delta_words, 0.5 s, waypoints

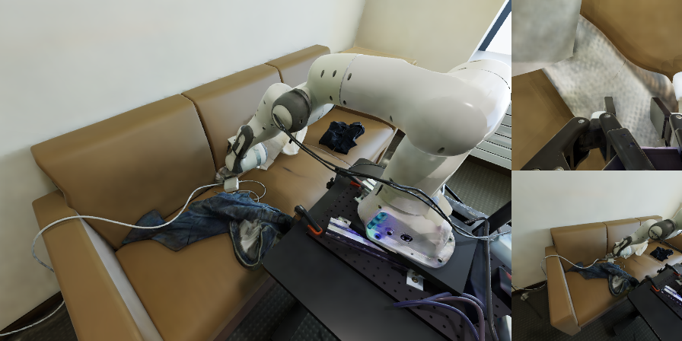R -110 840 881, -24 94 26, -17 22 -96, 40. Camera 876, 0 69 72, 100 0 0

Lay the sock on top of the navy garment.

R left 5 down 14 away 4 tipaway 1 close 40
